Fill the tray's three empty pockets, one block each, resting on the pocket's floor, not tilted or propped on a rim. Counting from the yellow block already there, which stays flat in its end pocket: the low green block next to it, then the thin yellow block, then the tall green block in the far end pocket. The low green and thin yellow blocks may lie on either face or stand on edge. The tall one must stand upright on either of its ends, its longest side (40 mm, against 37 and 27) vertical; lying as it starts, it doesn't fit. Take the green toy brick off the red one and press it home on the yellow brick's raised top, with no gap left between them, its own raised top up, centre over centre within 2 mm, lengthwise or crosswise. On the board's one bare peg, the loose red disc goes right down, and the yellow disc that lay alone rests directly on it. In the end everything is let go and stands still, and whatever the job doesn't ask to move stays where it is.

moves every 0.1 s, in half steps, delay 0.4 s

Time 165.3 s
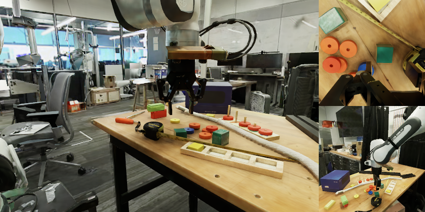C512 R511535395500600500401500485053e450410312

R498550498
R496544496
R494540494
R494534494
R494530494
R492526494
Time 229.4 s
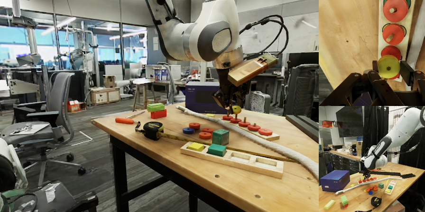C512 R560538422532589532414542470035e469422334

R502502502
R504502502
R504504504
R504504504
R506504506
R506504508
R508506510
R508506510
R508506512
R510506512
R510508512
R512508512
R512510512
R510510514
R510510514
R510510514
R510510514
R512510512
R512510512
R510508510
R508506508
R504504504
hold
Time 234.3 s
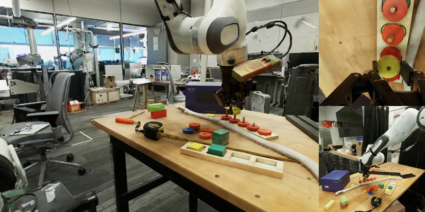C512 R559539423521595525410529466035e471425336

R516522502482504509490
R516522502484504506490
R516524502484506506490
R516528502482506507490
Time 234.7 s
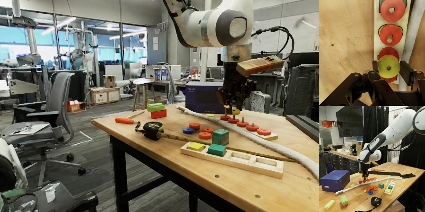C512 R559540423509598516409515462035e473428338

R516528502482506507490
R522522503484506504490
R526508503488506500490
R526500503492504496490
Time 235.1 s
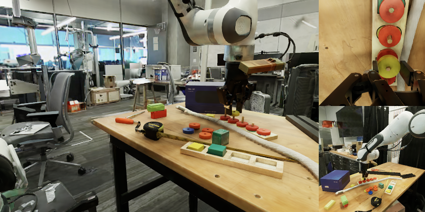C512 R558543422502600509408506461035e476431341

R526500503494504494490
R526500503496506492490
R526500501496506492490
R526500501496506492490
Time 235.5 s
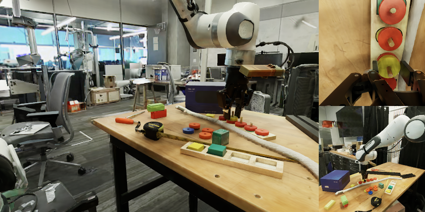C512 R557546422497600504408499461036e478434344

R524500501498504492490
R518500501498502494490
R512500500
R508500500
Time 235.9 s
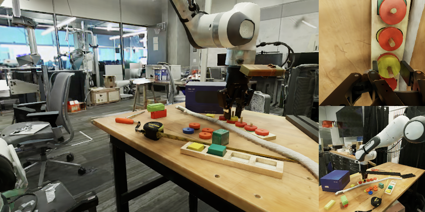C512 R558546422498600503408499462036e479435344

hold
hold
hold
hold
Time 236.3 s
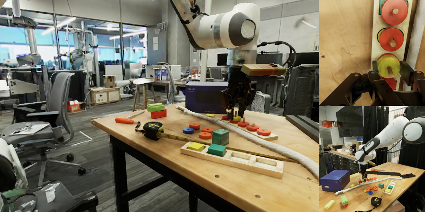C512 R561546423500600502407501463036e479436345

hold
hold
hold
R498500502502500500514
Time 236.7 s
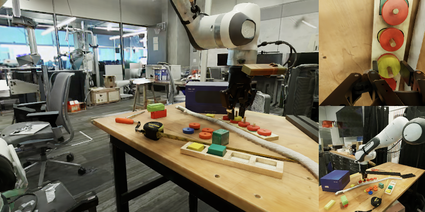C512 R561546422500600502407501463035e479436345

R498500500502500500510
R498500500500500500510
R496500500500500500505
R496496498
R496494500
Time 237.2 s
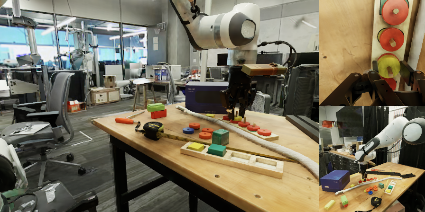C512 R561546423501600502407501463041e479436345

R496494498
R496494498
R496494498
R496494498
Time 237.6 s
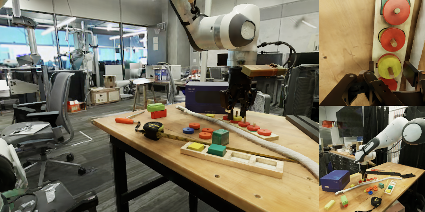C512 R561546423501600502407502463046e479436345

R496494498
R496496496
R496496496
R496498496
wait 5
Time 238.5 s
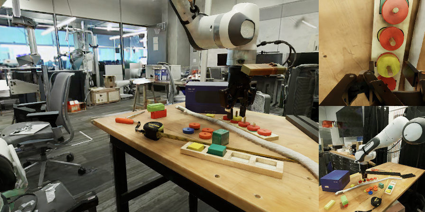C512 R561545423501600502407502463046e479436345

hold
R502472500
R502444500
R500398500
R498364498
R492350510498510504500
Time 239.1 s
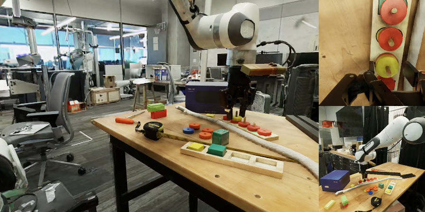C512 R561545422501600502407502463046e478435344

R487352522498520504500
R479394539498534502500
R476434551496544502500
R472474557494550504500
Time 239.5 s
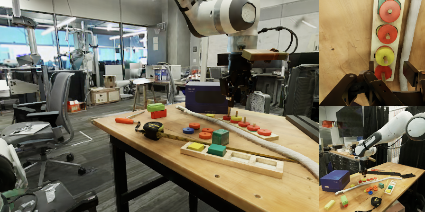C512 R561529423502600503407503464046e476431342

R474496561494552504500
R480506563494552504500
R482510565496552502500
R482510567496552504500
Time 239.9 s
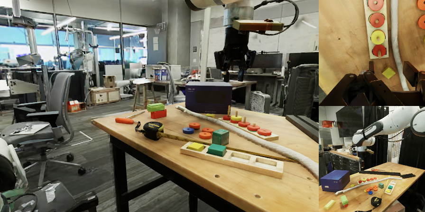C512 R557514427502600504402502481046e473428340

R480510569496554504500
R478516571498554504500
R478524573498554504500
R480550565498546506500
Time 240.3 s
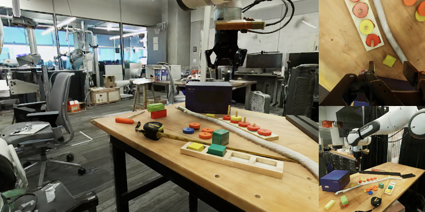C512 R551513436502600502401502511046e471431345

R486572554498538506500
R491582544500530506500
R501580534500520504500
R507572528502510502500
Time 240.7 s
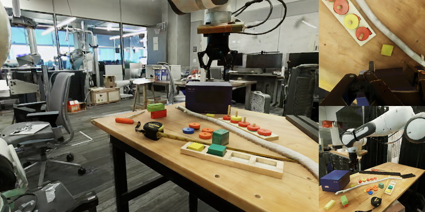C512 R546515444502600500408502538046e470435350

R509560524504504502500
R507550520
R504542516
R502536514
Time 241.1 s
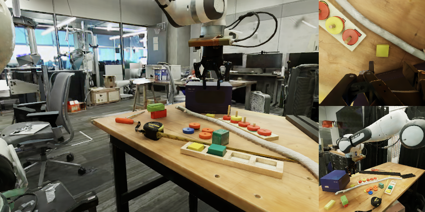C512 R544526447501600498413502549046e471439354

R500534514
R500532512
R500534512
R498534512
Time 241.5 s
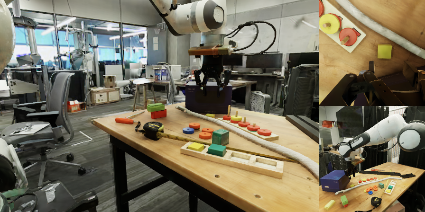C512 R545532448502600499413502549046e472442355

R498530514
R498524514
R498518514
R498514514
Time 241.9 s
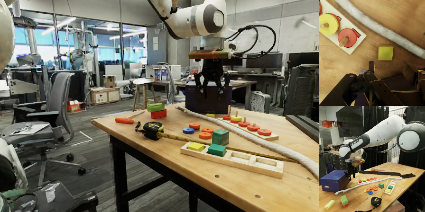C512 R545535448502600499413502550046e472442356

R498514514
R500512510
R502510508
R504504506
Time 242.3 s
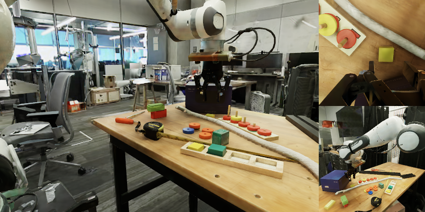C512 R545536448501600499413502550046e472443356

R504500506
R506496504
R504496502
hold
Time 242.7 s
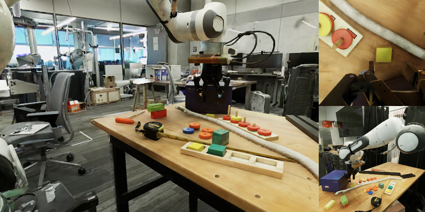C512 R544538449500600500414500550046e472443357

hold
hold
hold
hold
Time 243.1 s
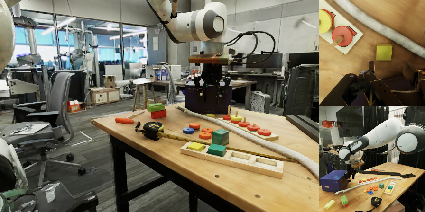C512 R545537450501600501413500549046e472444357

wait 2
R498520498
R498538498
R498550498
R500542500
R502538502
R502530504
R502526504
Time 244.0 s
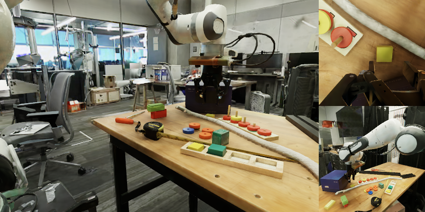C512 R545541449500600499413500549046e473445358

R502524504
R500524504
R500524502
R500524502
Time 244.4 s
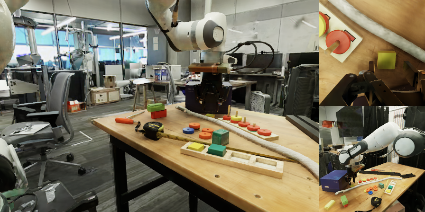C512 R545546449499600499413500549046e473448359

R500522502
R498516502
R498510502
R498504502
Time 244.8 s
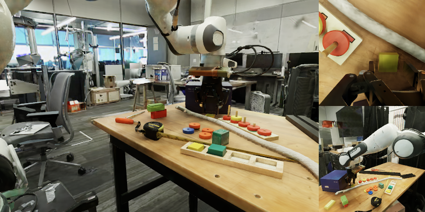C512 R545549450500600499413500549046e474449360

hold
hold
R496502500
R494502498
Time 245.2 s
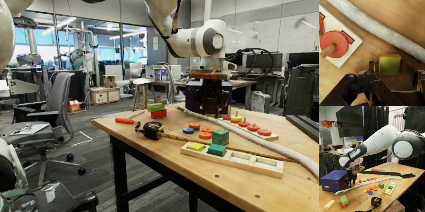C512 R545551450500600498413501549046e474450360

R494498496
R494496496
R496492496
R496492496
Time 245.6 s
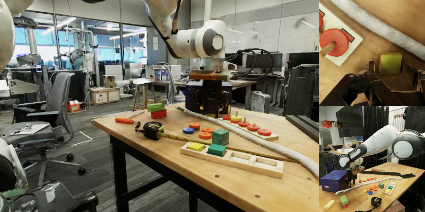C512 R546552450501600500413501550046e474450360

R498494496
hold
hold
hold
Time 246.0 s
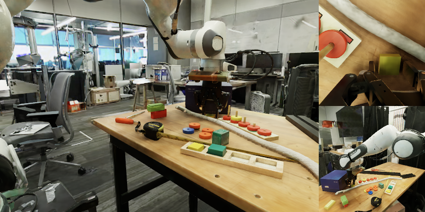C512 R545552450500600501413500550046e474449360

hold
hold
hold
hold
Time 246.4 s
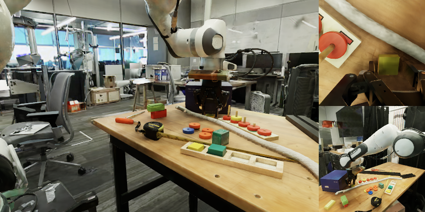C512 R545551450500600500413500550046e474448359

R502500502498500500460
R502500502498500500460
R502500502498500500460
R502500502498500500466
R502500502498500500471
R502500502498500500471
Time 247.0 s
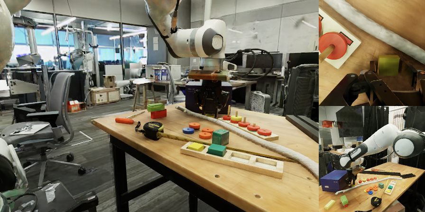C512 R545551450500600500413500550035e474448359

R502500502498500500471
hold
hold
R504504500
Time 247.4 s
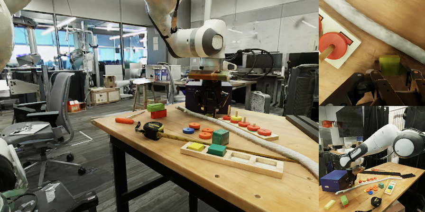C512 R545551450500600500413500550029e474448359

R504504500
R502476500
R502446500
R500400500
R500364498
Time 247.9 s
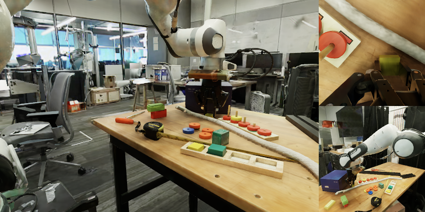C512 R545551450500600500413500549029e474449359

R496340494
R496332490
R493346466500514500490
R492364444500526500490
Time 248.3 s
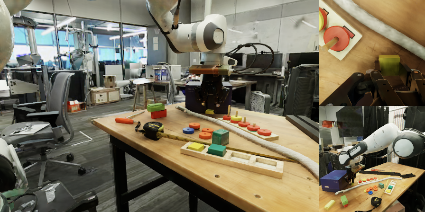C512 R545544451500600499412500548029e474448359

R492410420500538500490
R487448402500544500490
R481480413498538502490
R475496407500540500490
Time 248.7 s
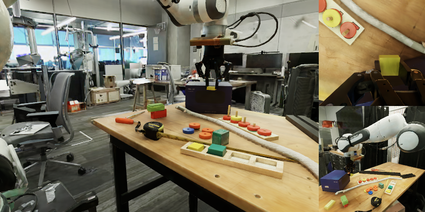C512 R546518449500600500414500552029e472440354

R473502403502542498490
R471504419502536498490
R469502411504538498490
R471500405504542498490
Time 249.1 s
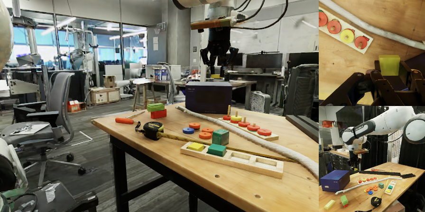C512 R547511438499600499426500567029e469432347

R473500419504536498490
R471500411504538498490
R471502407506542498490
R472502421506536498490
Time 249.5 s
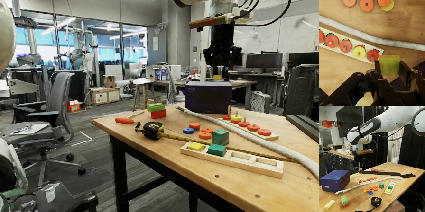C512 R547511427500600498440502580029e466426341

R469504415506538500490
R469502407506542498490
R472504423506534498490
R469504417506538498490
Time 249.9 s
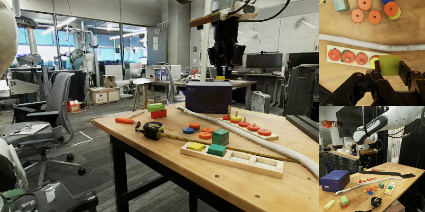C512 R547511416500600497456502590029e463420334

R467504411508542498490
R468506427506534500490
R467506419508538500490
R467506413508542500490
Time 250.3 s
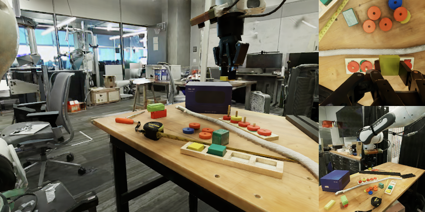C512 R546510405500600497473503596029e460416326

R470508427508534498490
R468508421508536498490
R467508415508542498490
R470510429508536500490
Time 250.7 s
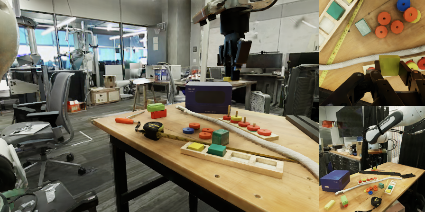C512 R546510393500600496492504600029e458413319

R470510421508538500490
R471510415508542500490
R472510431508534500490
R470512425510536500490
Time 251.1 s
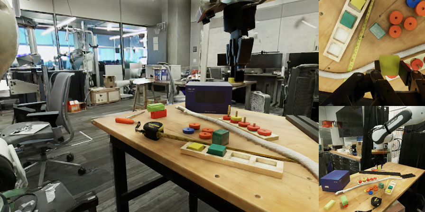C512 R545510384500600496508504600029e455411312

R469516419510540498490
R470518433508534498490
R470540437508532498490
R468560445508530500490
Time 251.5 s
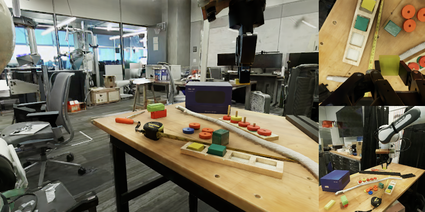C512 R544509371500600496529504596029e452409303

R470572449508528500490
R473590465508520500490
R473600479508512500490
R476604491508508500490
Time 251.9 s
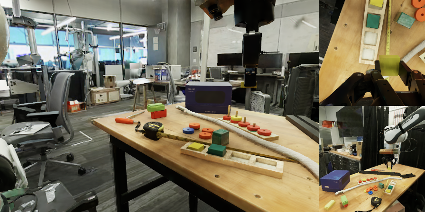C512 R544512361500600496545503589029e450409297

R478588499506506500490
R480580503506504500490
R482570505508504502490
R482564505508504502490
